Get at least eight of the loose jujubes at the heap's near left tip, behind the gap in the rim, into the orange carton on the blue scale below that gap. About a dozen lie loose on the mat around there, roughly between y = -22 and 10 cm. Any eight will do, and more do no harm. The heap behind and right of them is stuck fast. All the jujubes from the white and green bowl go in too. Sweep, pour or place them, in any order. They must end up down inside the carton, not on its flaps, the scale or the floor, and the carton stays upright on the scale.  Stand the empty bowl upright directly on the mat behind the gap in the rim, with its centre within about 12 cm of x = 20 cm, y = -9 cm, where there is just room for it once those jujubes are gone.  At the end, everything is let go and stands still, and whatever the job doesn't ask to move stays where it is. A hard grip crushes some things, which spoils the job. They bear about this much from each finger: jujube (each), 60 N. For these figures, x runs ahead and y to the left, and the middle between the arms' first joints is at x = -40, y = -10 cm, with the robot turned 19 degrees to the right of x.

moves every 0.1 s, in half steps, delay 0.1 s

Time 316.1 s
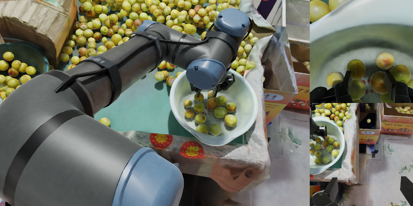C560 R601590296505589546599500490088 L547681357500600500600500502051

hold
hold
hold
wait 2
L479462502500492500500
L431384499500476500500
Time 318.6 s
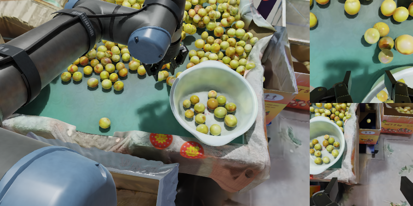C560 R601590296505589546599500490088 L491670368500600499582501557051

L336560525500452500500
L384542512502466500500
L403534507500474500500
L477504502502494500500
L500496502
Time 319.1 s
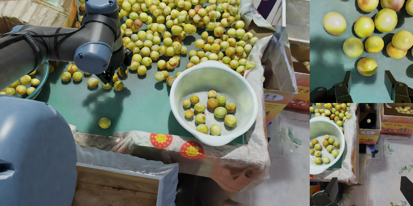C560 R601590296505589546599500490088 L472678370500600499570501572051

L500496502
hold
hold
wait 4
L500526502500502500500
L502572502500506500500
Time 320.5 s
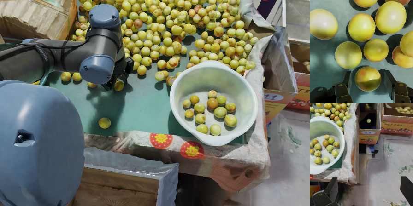C560 R601590296505589546599500490088 L472689370500600500572501569051

hold
hold
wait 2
L500500500500500500460
L500500500500500500460
L500500500500500500460
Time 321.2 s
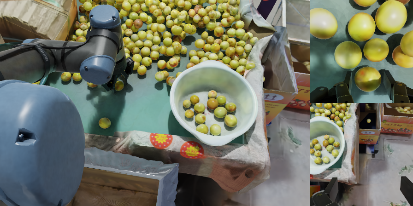C560 R601590296505589546599500490088 L472689370500600499572501569036

L500500500500500500464
L500500500500500500465
L500500500500500500465
L527480495500510500490
L598428478500534500490
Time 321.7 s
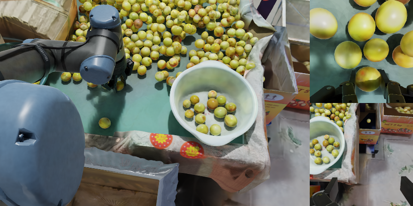C560 R601590296505589546599500490088 L476687369500600499575501566036

L681360450500562500490
L726314418502578498490
L649374438502552498490
L621390432502546498490
L585420443500534500490
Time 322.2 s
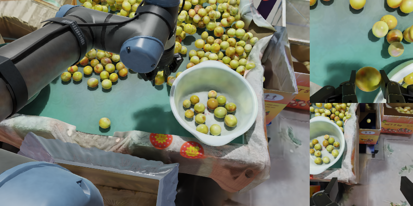C560 R601590296505589546599500490088 L508661357500600499595500532036

L570432453500528500490
L516480489500506500490
L500496502
L500496502
L500496502
L500496502
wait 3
L545532490500514500490
L641610456500546500490
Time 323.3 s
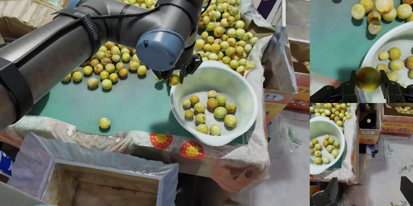C560 R601590296505589546599500490088 L522656350500600500599500515036

L723682411500572500490
L663638426500554500490
L605594441500536500490
L539536477500514500490
L531530479500510500490
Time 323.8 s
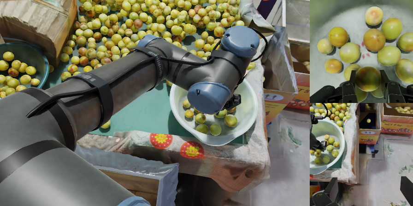C560 R601590296505589546599500490088 L552681336500600500598500481036

hold
hold
hold
hold
L500500500500500502520
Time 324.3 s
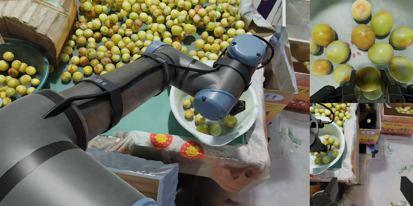C560 R601590296505589546599500490088 L552681337500600500598500481036

L500500500500500502520
L500500500500500502520
L500502500500500500513
hold
hold
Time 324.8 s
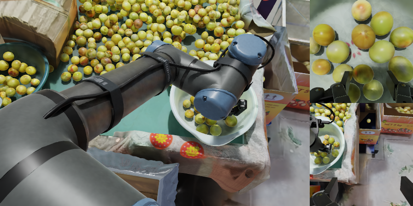C560 R601590296505589546599500490088 L552680337500600500598500481056

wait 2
L474462499500502500500
L416382490500506500500
L364316475500510500500
L374332469500510498500
L431412480
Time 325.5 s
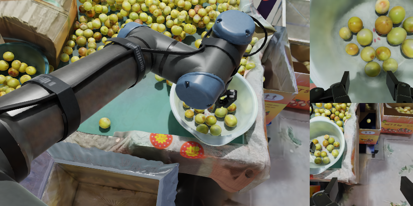C560 R601590296505589546599500490088 L532654333500600500597500476056

L481476492
hold
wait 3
L480506506500498500500
L428524525500494500500
L357550541500488500500
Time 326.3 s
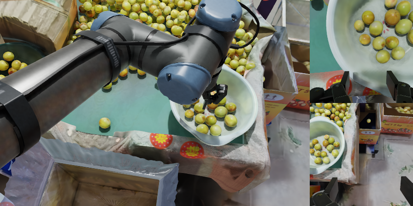C560 R601590296505589546599500490088 L526654333500600499597500477056

L296570541500482500500
L265582523502480500500
L262582500502478500500
L284576478500480500500
L327560468500484500500
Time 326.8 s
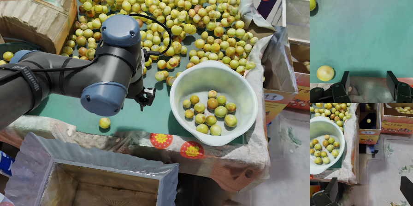C560 R601590296505589546599500490088 L476672337500600500600500492056

L392538471500490500500
L454516487
L488502498
hold
hold
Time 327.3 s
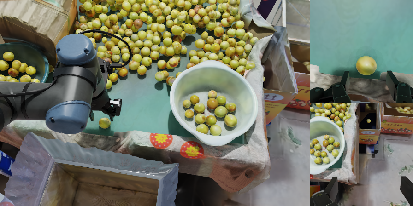C560 R601590296505589546599500490088 L463677333500600500600500497056

hold
L500524502
L500570502
L500590500
L500560498
L500520498
hold
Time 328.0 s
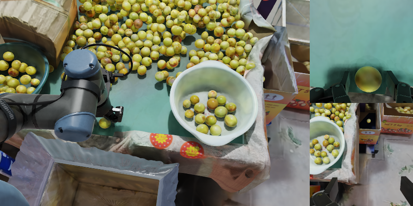C560 R601590296505589546599500490088 L463689334500600500600500497056

hold
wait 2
L500500500500500500460
L500500500500500500460
L500500500500500500460
L500500500500500500463
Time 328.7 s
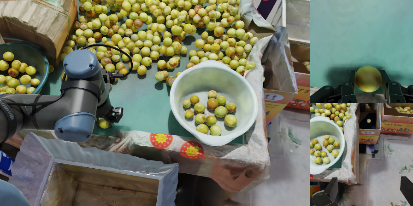C560 R601590296505589546599500490088 L463689334500600500600500497037

L500500500500500500463
L500500500500500500463
L523486509500506500490
L582450526500522500490
L663400540500540500490
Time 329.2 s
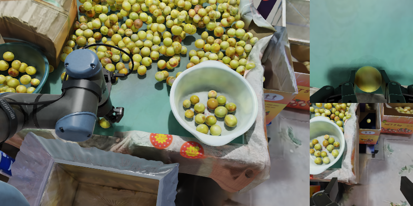C560 R601590296505589546599500490088 L472683336500600500599500488037

L726358530500554500490
L749338500500556500490
L724348471500552500490
L652394465500534500490
L571450479500516500490
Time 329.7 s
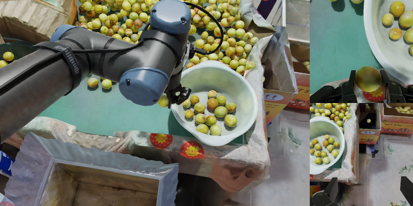C560 R601590296505589546599500490088 L516654335500600500589500454037

L515488495
hold
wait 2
L518512510500504500490
L564546529500512500490
L621592548500520500490
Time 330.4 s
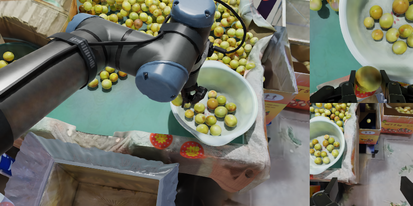C560 R601590296505589546599500490088 L522655336500600500587500451037

L657628549500524500490
L654634536500524500490
L611604518500518500490
L552550506500508500490
L514512501
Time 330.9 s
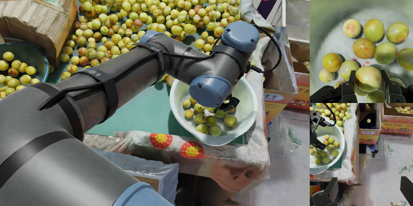C560 R601590296505589546599500490088 L550680343500600500579500438037

hold
hold
hold
L500500500500500500539
L500500500500500500539
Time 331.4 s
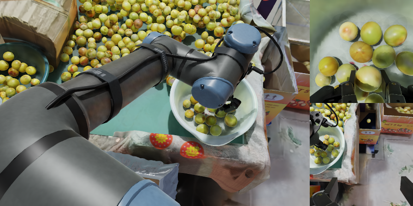C560 R601590296505589546599500490088 L550679343500600500579500438037

L500500500500500500539
L500500500500500500529
L500500500500500500517
hold
hold
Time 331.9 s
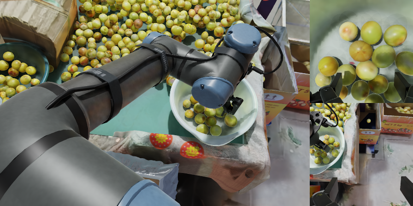C560 R601590296505589546599500490088 L550679343500600500579500438076

hold
L454442517500494500500
L366340541500482500500
L327300541500476500500
L386372520500484500500
L467464502
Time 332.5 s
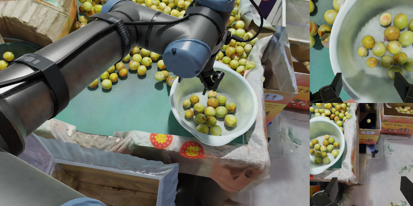C560 R601590296505589546599500490088 L527652349500600500585500447076

hold
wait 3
L473512521500496500500
L407540569500484500500
L315576623500468500500
L241602645500456500500
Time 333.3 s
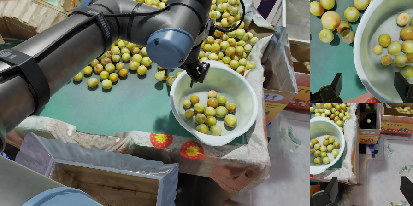C560 R601590296505589546599500490088 L512659360500600500589500455076

L319570591500470500500
L315570572500470500500
L316566556500470500500
L308568554500470500500
L413530520500486500500
